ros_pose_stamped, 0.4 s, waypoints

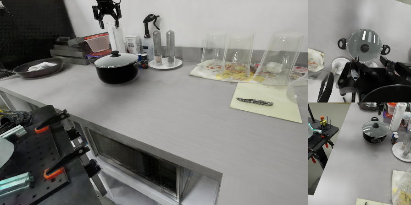R 561 353 269, -3 -1 -100, -55 84 1, 80. Camera 192 -449 350, 51 67 -54, 76 -64 -8
pose: {position: {x: 0.5614, y: 0.3531, z: 0.2690}, orientation: {x: 0.287, y: -0.958, z: -0.002, w: 0.016}}
gripper: {position: 0.0796}

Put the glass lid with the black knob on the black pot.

finished: true
